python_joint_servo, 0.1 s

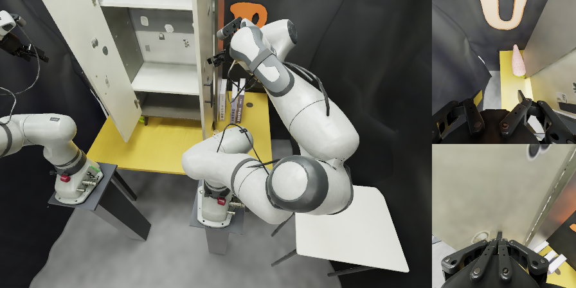R joints 41 -69 -44 -157 7 133 -61, 380 -243 631, 37 76 -53, 90 -44 0, 0. L joints 11 -51 25 -152 6 128 27, 347 541 585, 48 -2 -88, -1 -100 2, 88. Camera -384 -383 1105, 59 9 -80, 15 -99 0
right.servo_j([0.709, -1.208, -0.770, -2.748, 0.116, 2.324, -1.065])
right.gripper.move(0.000)
left.servo_j([0.186, -0.893, 0.429, -2.648, 0.107, 2.231, 0.469])
left.gripper.move(0.088)

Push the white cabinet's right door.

right.servo_j([0.696, -1.215, -0.653, -2.843, 0.150, 2.468, -0.959])
